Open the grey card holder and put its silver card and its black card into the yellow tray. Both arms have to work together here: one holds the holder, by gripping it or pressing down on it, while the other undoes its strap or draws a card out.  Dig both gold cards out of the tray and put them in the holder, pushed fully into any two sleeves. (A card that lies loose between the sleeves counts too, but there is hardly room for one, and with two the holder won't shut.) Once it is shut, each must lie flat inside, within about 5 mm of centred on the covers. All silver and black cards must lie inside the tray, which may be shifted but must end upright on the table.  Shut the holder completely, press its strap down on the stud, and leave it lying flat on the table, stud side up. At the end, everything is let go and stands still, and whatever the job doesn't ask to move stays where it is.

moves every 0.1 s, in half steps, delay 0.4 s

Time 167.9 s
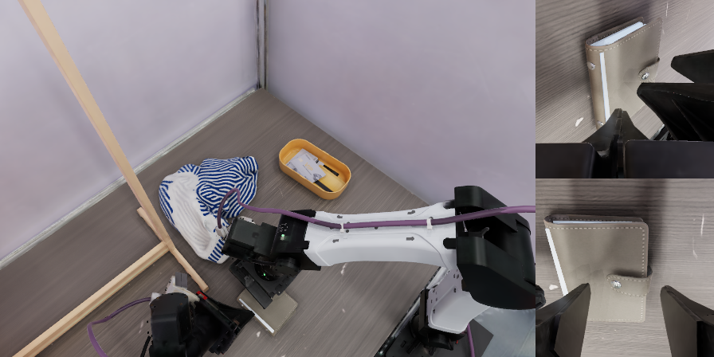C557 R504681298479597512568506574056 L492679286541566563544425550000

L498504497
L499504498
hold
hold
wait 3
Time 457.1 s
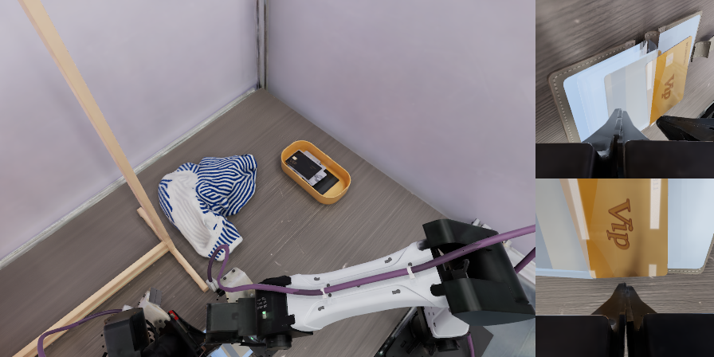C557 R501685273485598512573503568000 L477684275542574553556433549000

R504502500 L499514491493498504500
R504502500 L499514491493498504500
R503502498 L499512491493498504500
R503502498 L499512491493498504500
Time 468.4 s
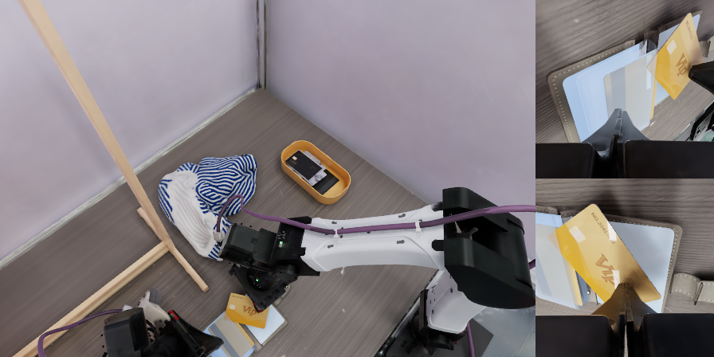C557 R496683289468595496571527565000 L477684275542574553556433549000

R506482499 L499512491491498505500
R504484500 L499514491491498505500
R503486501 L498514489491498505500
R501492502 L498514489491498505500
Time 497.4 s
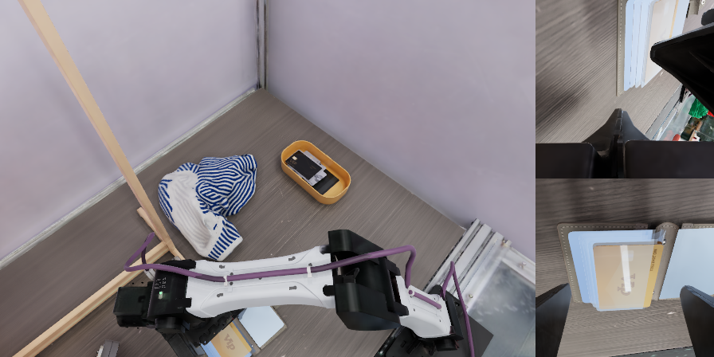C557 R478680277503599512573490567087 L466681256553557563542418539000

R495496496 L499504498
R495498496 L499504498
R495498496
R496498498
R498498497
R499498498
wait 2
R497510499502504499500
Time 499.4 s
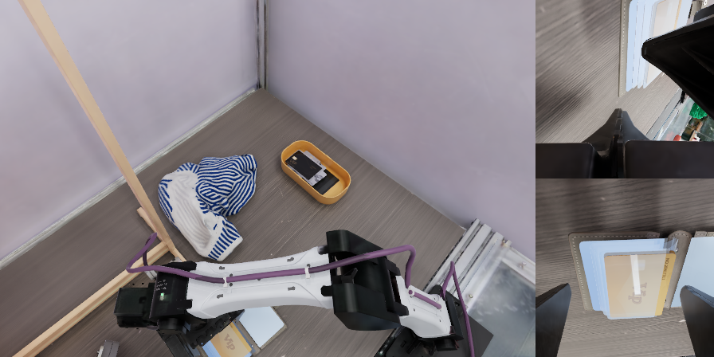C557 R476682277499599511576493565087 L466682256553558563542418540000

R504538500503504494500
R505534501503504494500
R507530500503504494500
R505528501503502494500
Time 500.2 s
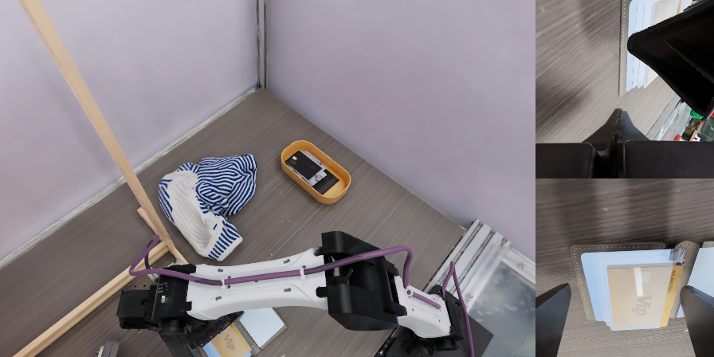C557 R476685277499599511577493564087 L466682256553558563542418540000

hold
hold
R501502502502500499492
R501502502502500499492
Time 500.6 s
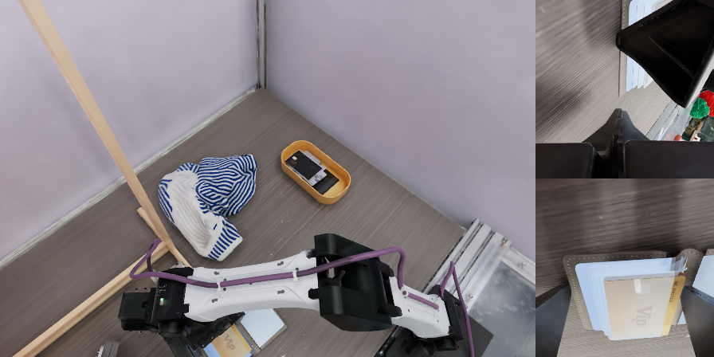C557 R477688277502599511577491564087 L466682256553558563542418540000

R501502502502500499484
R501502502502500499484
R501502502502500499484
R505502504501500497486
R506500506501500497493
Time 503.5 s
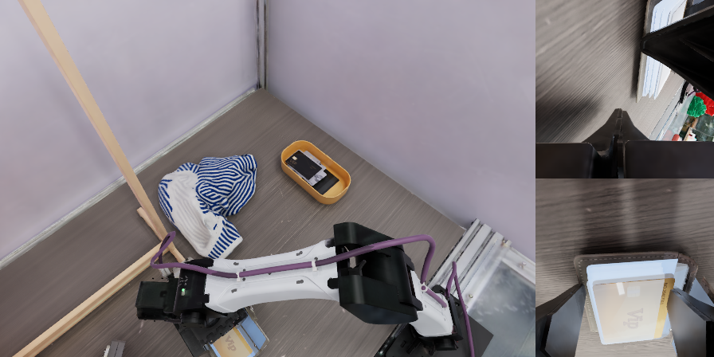C557 R478688277493600505578503563064 L468685257555554564539416537000

R483470491472496535500 L516496507506502494500
R482472489478496529500 L516498507504502495500
R482474489483496523500 L516498504504502495500
R482476489488494519500 L515498503504502495500
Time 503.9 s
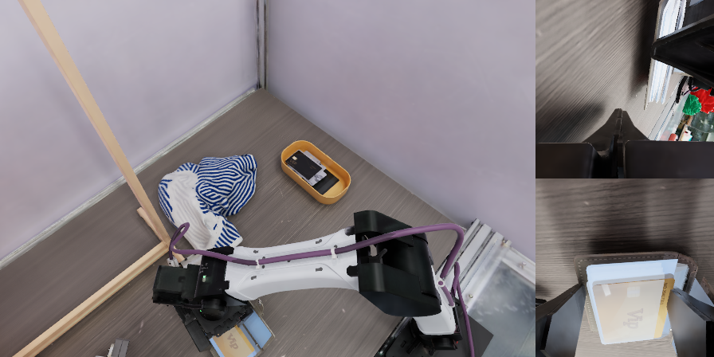C557 R479686278483598496578516561064 L469686258557550565537414534000

R482478489489494518500 L513496502504502495500
R482478489491496517500 L510496501502502496500
R482478489491496517500 L510496501
R482478489492496514500 L510496501
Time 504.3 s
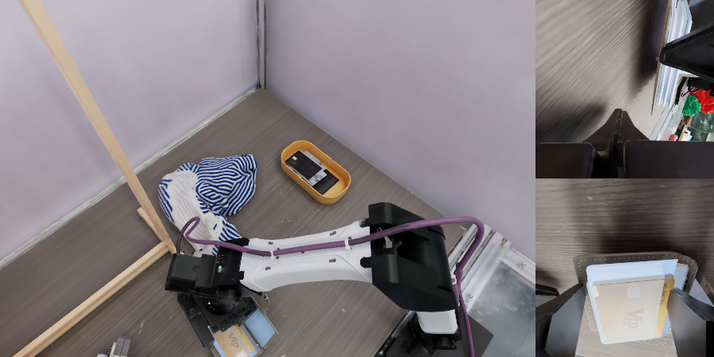C557 R479685278476597490576525560064 L470686259557549566537413533000

R485480490493496511500 L510496501
R485482490494496510500 L507496500
R484482493496498509500 L503498498
R484484496498500508500
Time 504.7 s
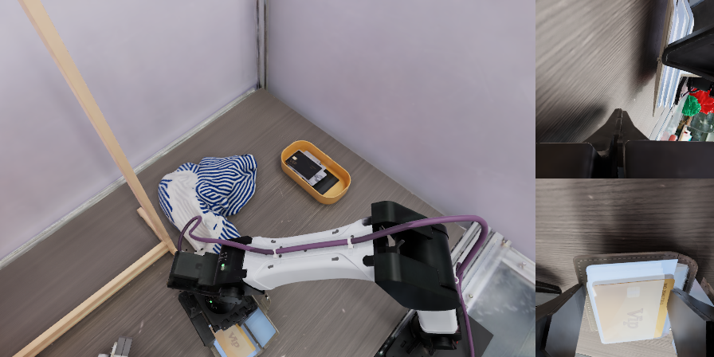C557 R479685278474596488576528559064 L470686259557549566536413533000

R486484499500500507500
R488486503503502505500
R490490503
R491492505
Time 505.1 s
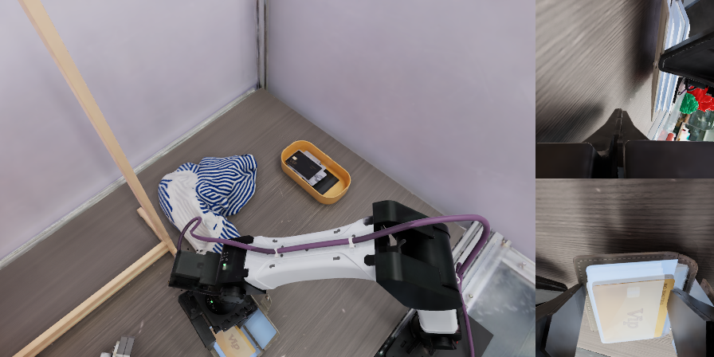C557 R479685276473595485574531560064 L471686259558548566536412532000

R492496507
R495498507
R494496506
R495498503
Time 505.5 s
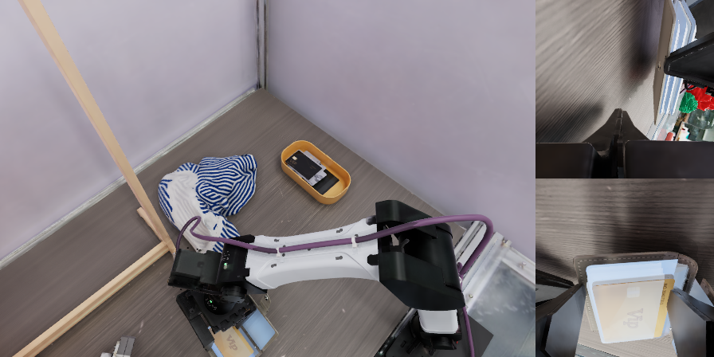C557 R478683276471594484573533560064 L471686259559547566535412532000

R495498503
hold
hold
hold
hold
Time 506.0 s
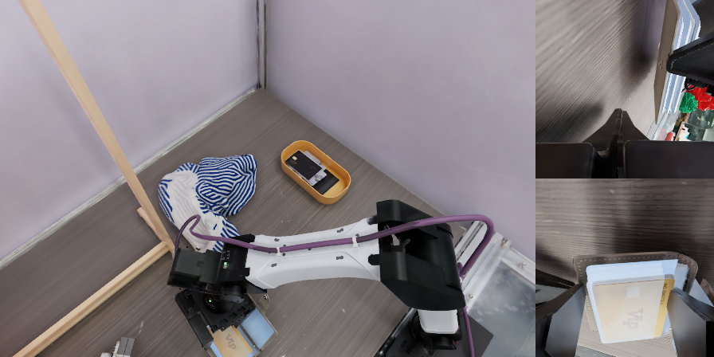C557 R478683277470594485573533560064 L471686259559547566535412532000

L514502513
L526504522
L526504522
L527504526
L518504527
L511504526499494503500
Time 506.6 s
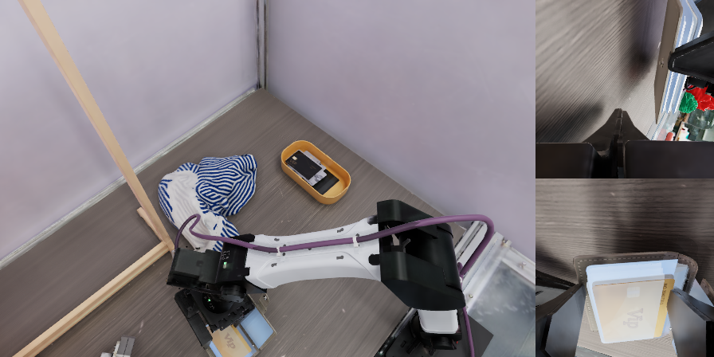C557 R477683277470594486574533559064 L473686260559547565535412531000

L511504526499494503500
L510504525499494503500
L507502524500494504500
L508502526500494504500
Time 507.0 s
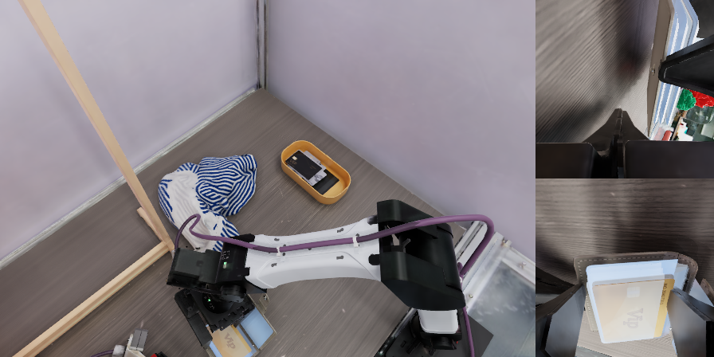C557 R477683277470594486574533559064 L477686262561546564535411531000

L507502524501494506500
L508502526500494504500
L504502523500494504500
L499502519502494503500
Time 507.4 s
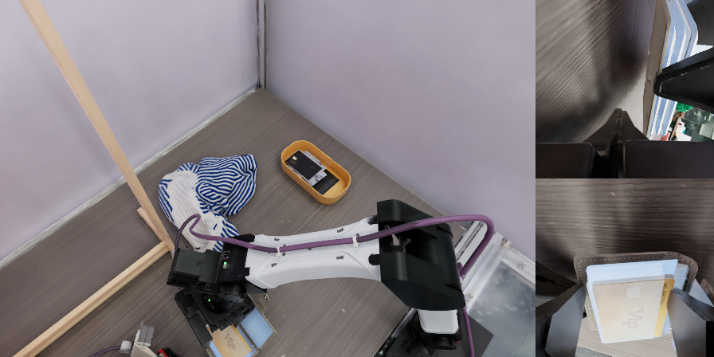C557 R477683277470594486574533559064 L480686264561546564534411531000

L494500517503494505500
L493500516503496505500
L492500514503496505500
L494500513501496506500
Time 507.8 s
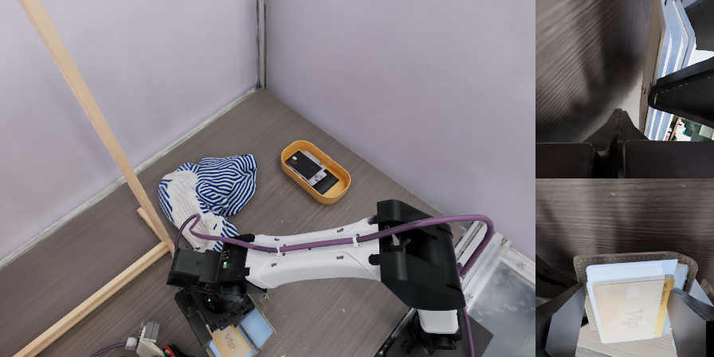C557 R477683277470594486574533559064 L481686265561547564534412532000

L494500513502496503500
L495498512
L496496509
L497496506
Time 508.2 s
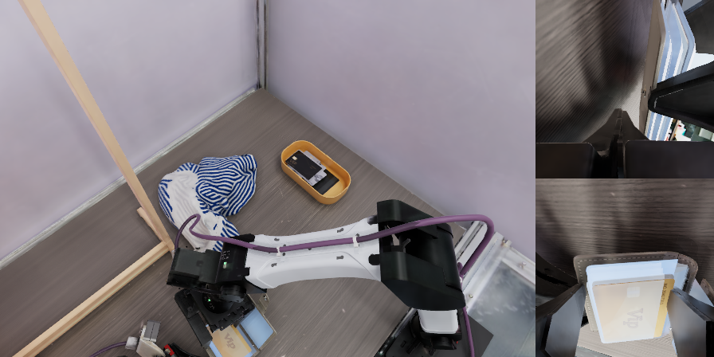C557 R477683277470594486574533559064 L481687266560547564534412532000

L499496505
L500496504
L500496504
hold
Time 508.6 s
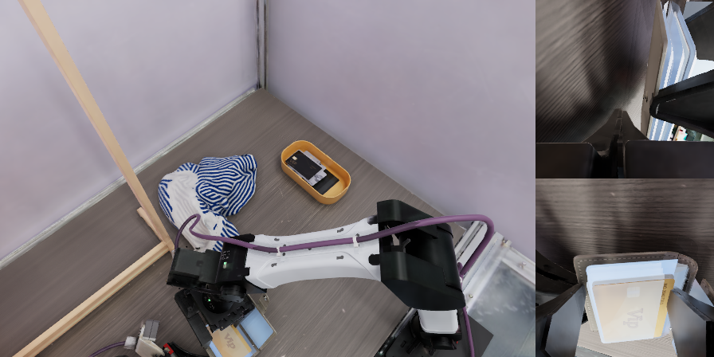C557 R477683277470594486574533559064 L481687266559547565535412532000

hold
hold
hold
hold
L504498502498500504500
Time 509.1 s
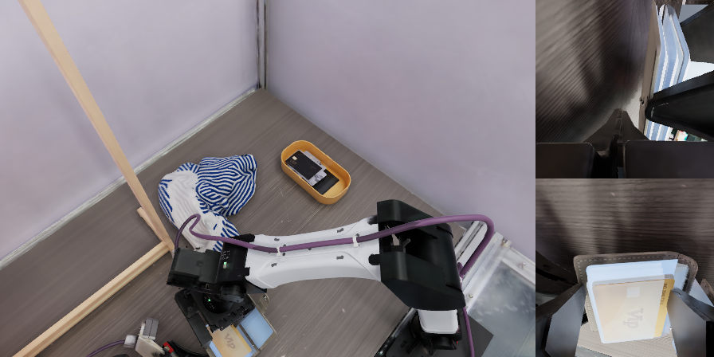C557 R477683277470594486574533559064 L481687267559547566535412532000

R500504500 L507496505495500507500
R500506500 L507496505495500507500
R500508500 L504496500494500506500
R500508500498500501514 L501494497
R497508499 L499492498
R499506498 L499490498
R498506497498498501490 L501488497
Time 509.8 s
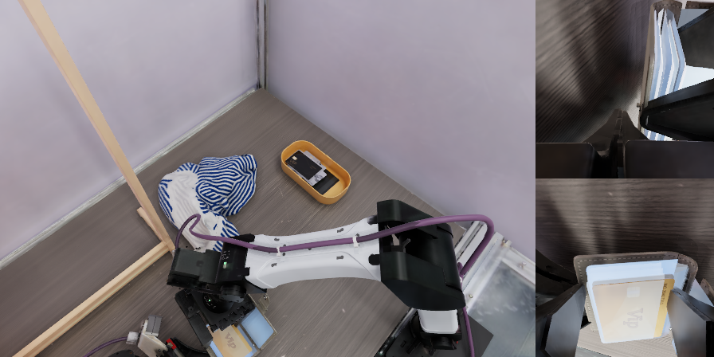C557 R478683277470594486574532560064 L482687268558549565537413533000

R498506497498498501489 L500488500
R498506497498498501492 L500488500
R498506497 L500488500
R498506497 L501488502
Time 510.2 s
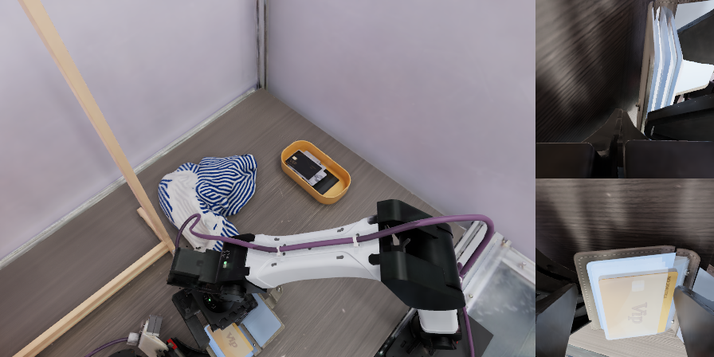C557 R478683277470595486574532560075 L482688268557551564537414535000

R499506498 L501488502
R499506498500500500506 L502488503506502499500
R500508500500500500506 L502490503506502499500
R500508500500500500505 L502490503506502499500
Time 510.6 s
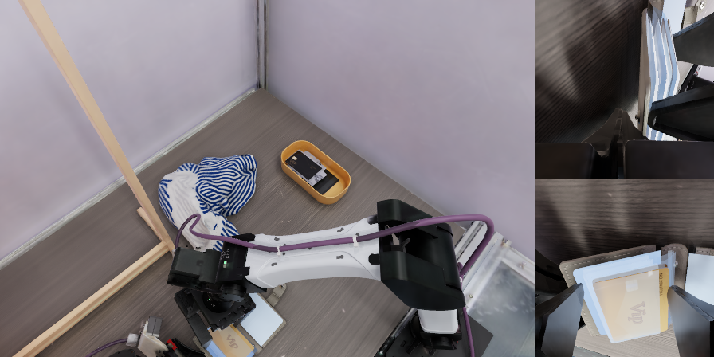C557 R478683277470594486574532560067 L481688267557552564537415537000

R503508501 L502490503505502497500
R503508501 L502492503505502497500
R503508501 L502492503505502497500
R503508501499500498509 L502492503505502497500
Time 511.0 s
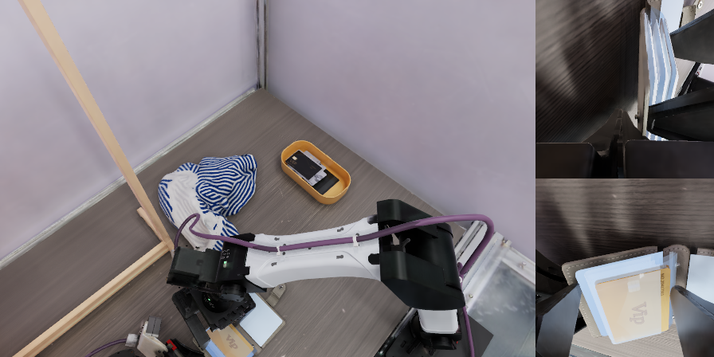C557 R477683277469594485573533560072 L481687267556553564538415537000

R503508501501500497509 L502492503
R503506501502500499507 L504492502
R502506496 L506492503
R502506496 L508492502
R502506496 L505492501
R505492497 L505494501
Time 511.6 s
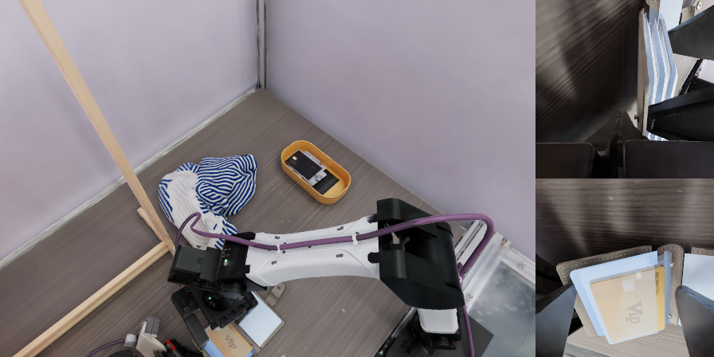C557 R477683278469594485573533559080 L481687267556552564538415536000

R509480499 L505494501
R512470500 L505494501
R512462500 L507494500
R514458501 L507496500
R511462498
R511460498 L501504497
R511458498 L498508497
R511454498 L498510497495498503500
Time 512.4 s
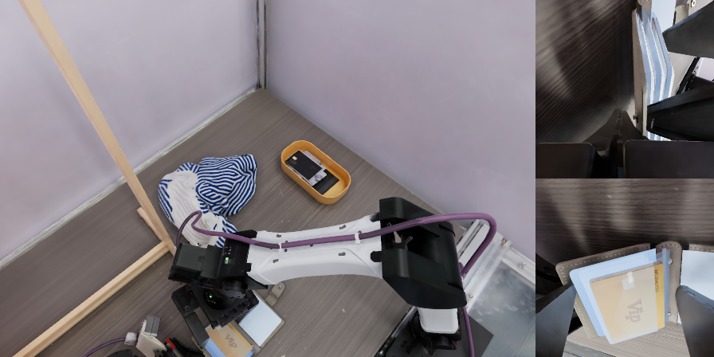C557 R478682278469594485574533559080 L481686268558550565537413533000

R512450500 L498510497495496503500
R509448499 L496510498493496504500
R507450500 L494512497493496504500
R506450499 L492512498493496504500
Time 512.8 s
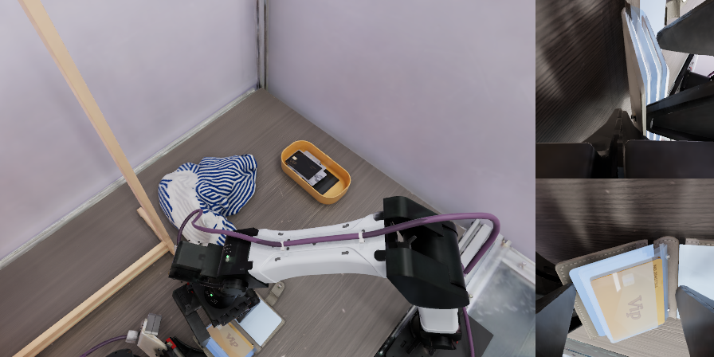C557 R479681278470594485574533559080 L482685268559548565537412531000

R504452500 L491512496493494504500
R504452500 L491512496493494504500
R504452500 L491512496493496504500
R503452498 L493512495494496501500
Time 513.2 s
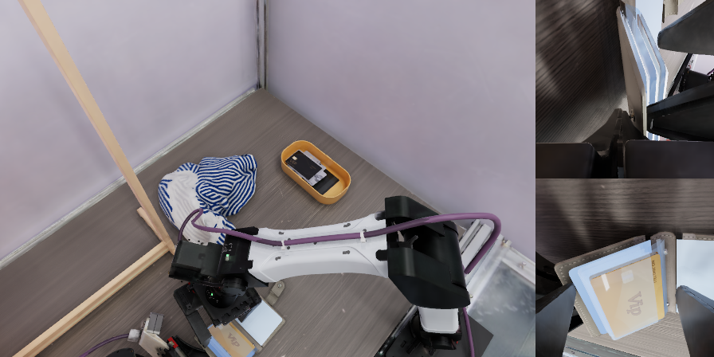C557 R479680278472595485575531559080 L483685268560548565537412531000

R502456499 L494514494494496501500
R502468499 L495512496494498501500
R504488500 L497510495
R508506498 L499508494
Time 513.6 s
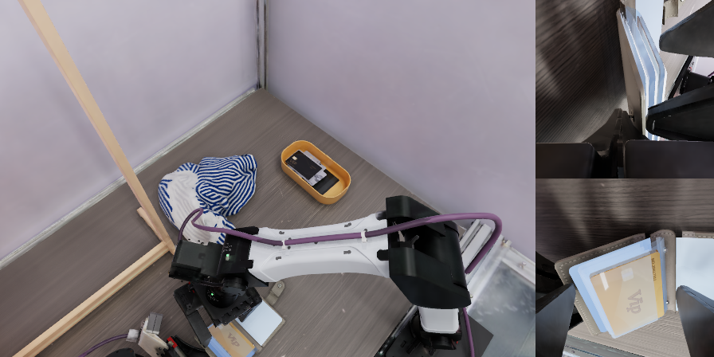C557 R480679278472595485575531559080 L482685268559548565538413531000

R506512499 L499506498
R502510499
R500510500
R500510500
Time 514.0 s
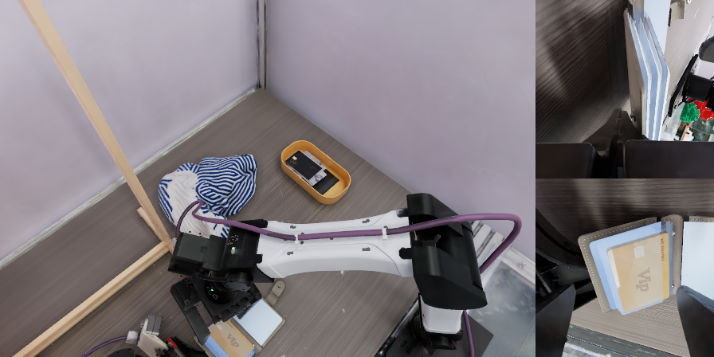C557 R479673279468594486573534559080 L482686268557550565538414533000

R500510500
R500510500
R500510500
R500508500
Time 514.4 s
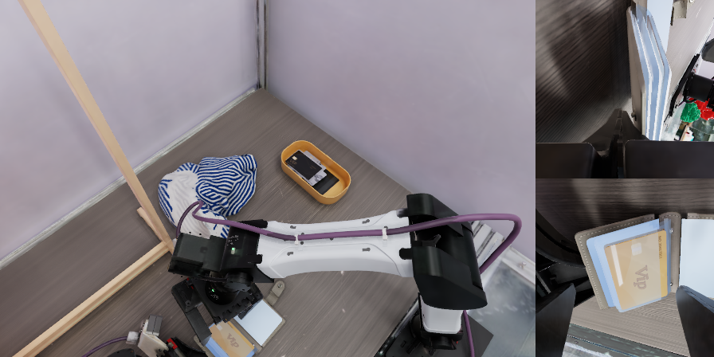C557 R480673278469594486573533560080 L482686268557551564538414534000

R500508500
R500508500
R500508500
R500506500
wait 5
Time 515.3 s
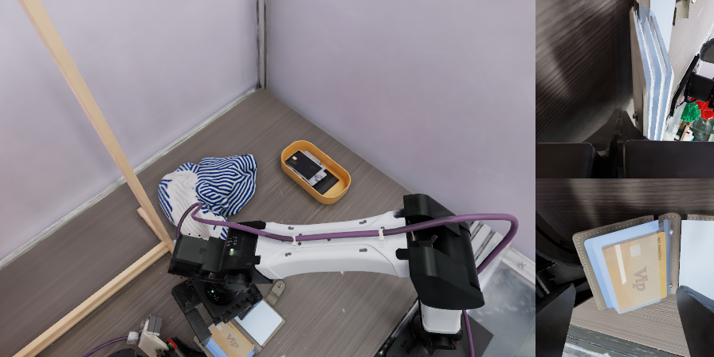C557 R480674278470594486573533560080 L482686268558551564538414534000

R534504522488496516492
R564506546478492534492
R589500566467488551484
R575468586465488571484
R535456572473486578484
